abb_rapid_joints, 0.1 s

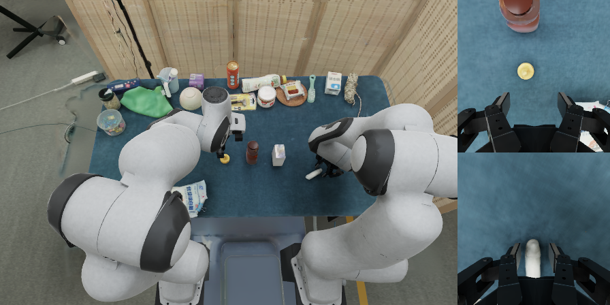R joints -7 10 -4 -155 24 156 -17, 359 -318 28, -9 17 -98, -88 -47 0, 37. L joints -10 -8 -10 -150 -2 141 26, 403 102 167, 0 0 -100, -100 -2 0, 62. Camera -45 53 1088, 42 2 -91, 0 -100 -2
T_ROB_R: MoveAbsJ [-7.3,10.2,-3.8,-154.8,23.5,156.2,-17.2], vmax, fine, tool0;
T_ROB_R: g_MoveTo 37.3;
T_ROB_L: MoveAbsJ [-10.2,-8.0,-9.8,-149.6,-2.4,141.5,25.7], vmax, fine, tool0;
T_ROB_L: g_MoveTo 61.7;

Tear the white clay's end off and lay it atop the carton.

T_ROB_R: MoveAbsJ [-7.4,11.5,-3.7,-153.9,23.8,156.5,-17.7], vmax, fine, tool0;
T_ROB_R: g_MoveTo 0.4;
T_ROB_L: g_MoveTo 62.2;
